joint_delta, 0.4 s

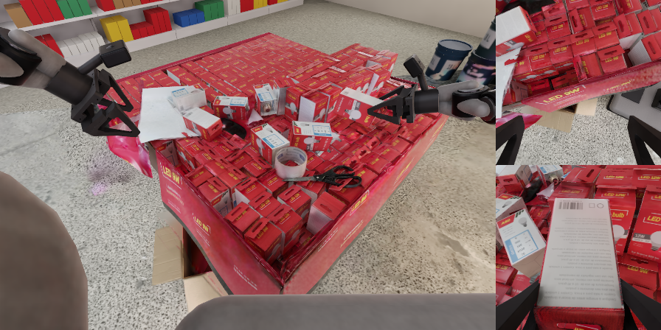R joints -68 43 -85 -43 82 -13 -61, 627 -274 129, 47 76 -44, 82 -57 -11, 56. L joints -69 87 -62 -106 45 20 -59, 471 298 213, 25 -52 -82, -90 -43 -1, 89. Torso joints 709. Base. Camera 68 61 500, 69 1 -73, 0 -100 -1

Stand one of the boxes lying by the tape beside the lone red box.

R496507496492503502503498 B500500500
